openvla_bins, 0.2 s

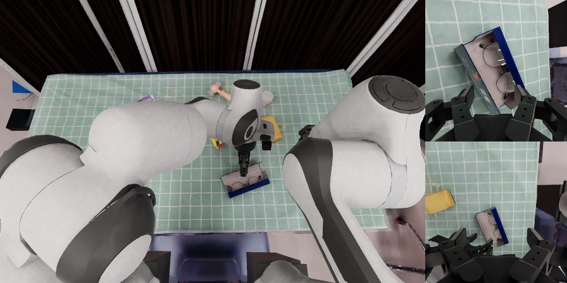R 232 59 597, -1 37 93, 1 93 -37, 85. L 110 88 814, 7 72 69, -10 69 -71, 57. Camera 880, 0 -37 -93

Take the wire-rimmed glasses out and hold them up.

128 128 128 128 128 128 255 131 131 127 137 145 152 171
